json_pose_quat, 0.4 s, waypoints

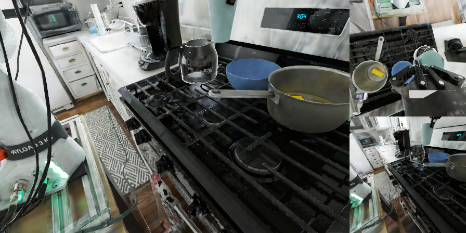R 575 -78 304, -32 20 -93, 23 96 13, 5. Camera 152 -463 356, 36 70 -61, 83 -54 -13
{"arm": {"position": [0.575, -0.078, 0.304], "rotation": [0.172, -0.103, -0.976, -0.084], "gripper": 0.005}}

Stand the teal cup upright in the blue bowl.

{"arm": {"position": [0.631, -0.169, 0.222], "rotation": [0.183, -0.097, -0.975, -0.083], "gripper": 0.000}}
